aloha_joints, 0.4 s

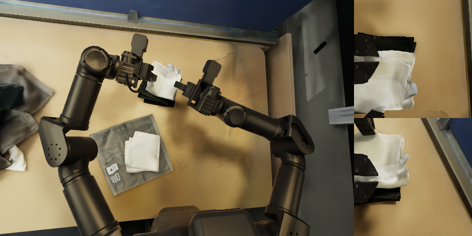R joints -78 -35 82 -105 -146 -5 -73, 527 -15 175, 41 18 -89, -27 -91 -31, 10. L joints -76 29 -54 -55 135 84 57, 556 105 163, 12 -35 -93, -28 -91 31, 9. Camera 306 215 1018, 9 -25 -96, -2 -97 25
[-1.324, 0.498, -0.938, -0.953, 2.348, 1.461, 0.997, 0.08, -1.365, -0.604, 1.428, -1.834, -2.551, -0.079, -1.280, 0.09]

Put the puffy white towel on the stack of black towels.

[-1.282, 0.494, -0.905, -0.964, 2.226, 1.460, 0.909, 0.00, -1.337, -0.601, 1.450, -1.824, -2.522, -0.087, -1.246, 0.00]
